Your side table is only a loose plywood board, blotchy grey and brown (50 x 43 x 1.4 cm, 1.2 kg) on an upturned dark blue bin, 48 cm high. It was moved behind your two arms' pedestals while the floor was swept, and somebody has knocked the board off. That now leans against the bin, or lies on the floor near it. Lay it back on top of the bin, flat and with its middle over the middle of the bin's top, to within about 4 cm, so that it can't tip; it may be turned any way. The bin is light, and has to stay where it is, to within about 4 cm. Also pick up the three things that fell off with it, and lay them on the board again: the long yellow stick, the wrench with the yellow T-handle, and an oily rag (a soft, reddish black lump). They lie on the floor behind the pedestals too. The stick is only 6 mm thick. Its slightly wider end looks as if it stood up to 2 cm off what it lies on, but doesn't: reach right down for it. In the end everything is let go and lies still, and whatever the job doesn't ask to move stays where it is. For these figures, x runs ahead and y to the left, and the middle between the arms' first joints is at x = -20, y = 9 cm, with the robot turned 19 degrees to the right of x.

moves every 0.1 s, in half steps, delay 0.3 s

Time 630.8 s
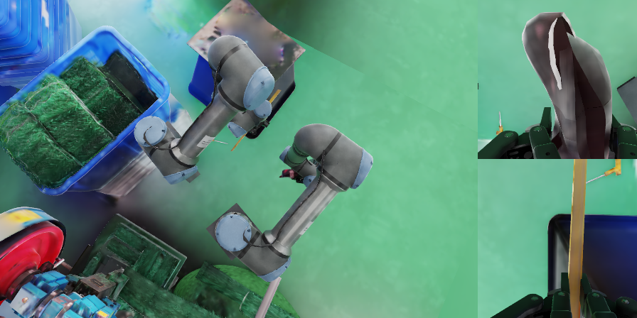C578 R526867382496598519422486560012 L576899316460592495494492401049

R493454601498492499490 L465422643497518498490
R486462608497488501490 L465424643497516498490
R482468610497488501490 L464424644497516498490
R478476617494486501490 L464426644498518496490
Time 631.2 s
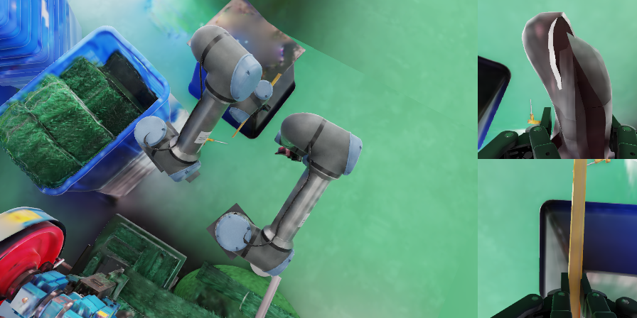C578 R527855397497598519420486559012 L570885342460592496483489402049

R474480619494486501490 L462428645498518496490
R470486624493486500490 L460432644498520496490
R466490627494486498490 L459432645498520496490
R463498632493486500490 L458438647498520496490
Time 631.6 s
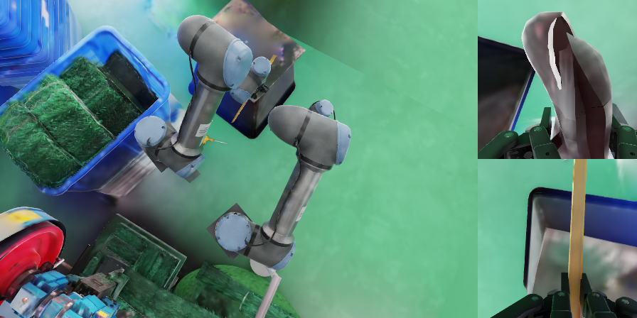C578 R523848419495599516415487552012 L563870372462593499471487405048

R460504632493486500490 L457442649498520496490
R458510635492486502490 L454454652499520494490
R457514637493486500490 L449464649497522493490
R456516639493486500490 L448474650497522491490
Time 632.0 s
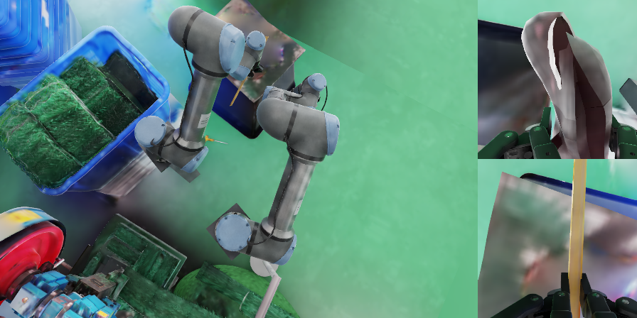C578 R518846439494599512411489545012 L556859395464593502460487409048

R455518640494484498490 L448482650497522491490
R455520640494484498490 L447496652499522487490
R455522640494484498490 L445504651500524486490
R455528633494486498490 L442520642501524481490
